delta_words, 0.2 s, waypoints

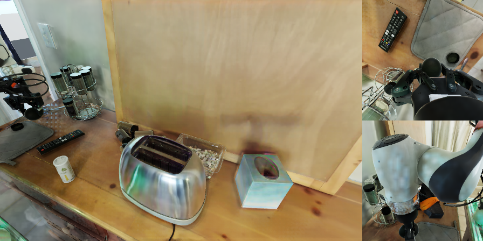R -637 464 662, 15 99 -4, -99 15 -3, 60. Camera 536, 3 57 82, 100 -5 0

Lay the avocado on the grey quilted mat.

R right 22 up 3 near 34 tipaway 2 cw 10 open 1
